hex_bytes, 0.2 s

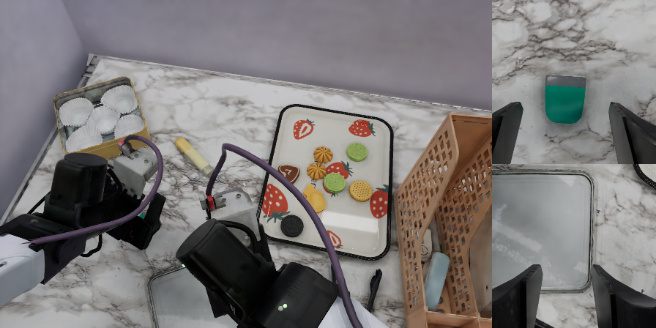R -14 603 176, -21 80 56, 94 0 34, 45. L -199 674 320, 34 71 62, 86 4 -51, 72. Camera 752, 0 84 54, 100 0 0

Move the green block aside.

7F37ED8417F17D77F87AE80080080080080080027E
